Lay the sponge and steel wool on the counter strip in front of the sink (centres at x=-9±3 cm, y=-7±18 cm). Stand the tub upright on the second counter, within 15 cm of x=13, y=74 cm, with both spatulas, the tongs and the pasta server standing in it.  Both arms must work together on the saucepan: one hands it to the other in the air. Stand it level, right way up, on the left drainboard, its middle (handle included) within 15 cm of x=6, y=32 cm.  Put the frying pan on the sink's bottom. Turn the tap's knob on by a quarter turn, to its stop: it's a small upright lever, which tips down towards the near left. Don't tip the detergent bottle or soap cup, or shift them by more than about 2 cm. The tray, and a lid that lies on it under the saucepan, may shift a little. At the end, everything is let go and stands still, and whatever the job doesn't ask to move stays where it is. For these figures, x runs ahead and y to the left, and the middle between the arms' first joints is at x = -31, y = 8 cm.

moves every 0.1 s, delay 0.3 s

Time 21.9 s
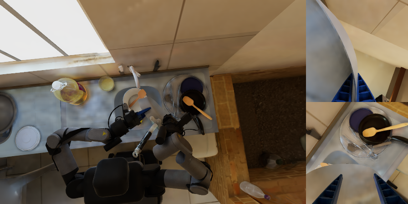C582 R534739264518588544571519433054e560709194 L498737276581514557486410542006e375736234

R509561504503482495500 L455521508488505517495
R507562502506483496500 L458523512489508518495
R507564500506484495500 L458528513488510519495
R505565500506484496500e499570459 L458529512487511520495
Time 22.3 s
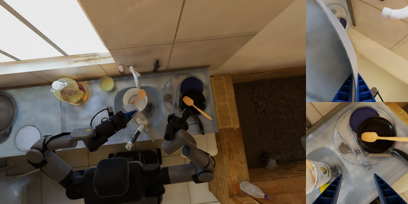C582 R542761268516586548588510453054e570735198 L479744274573544552506420560006e363722223

R505564499506484496500e493557444 L460529509488510519495
R510566496505485495500 L464529506489510518495
R507563496504486496500 L464534500490510518495
R505561496504487497500e476533448 L464537494491509518495
